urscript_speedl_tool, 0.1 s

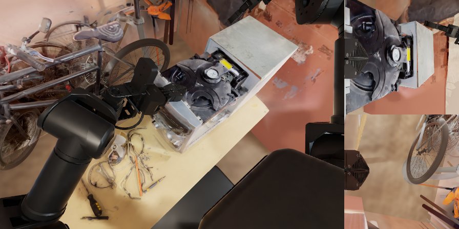R 275 538 734, -33 90 29, 66 0 75, 0. L 33 481 309, 67 54 51, 59 2 -80, 0. Camera 816, 0 91 42, 100 0 0

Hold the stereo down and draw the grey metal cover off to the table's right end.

speedl(in_tool([-0.016, -0.006, -0.007, 0.00, 0.00, 0.00]), a=5) # right
rq_move(255) # right
speedl(in_tool([0.000, 0.000, 0.000, 0.00, -0.03, 0.00]), a=5) # left
rq_move(255) # left
